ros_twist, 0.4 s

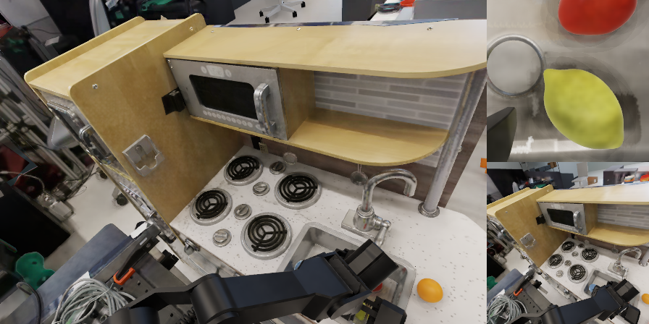R 537 -215 -17, 35 -5 -93, 1 -100 6, 67. Camera 324 -282 618, 46 59 -67, 62 -75 -23

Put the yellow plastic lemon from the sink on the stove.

twist: {linear: {x: 0.005, y: -0.002, z: -0.016}, angular: {x: 0.00, y: 0.00, z: 0.00}}
gripper: {position: 0.067}
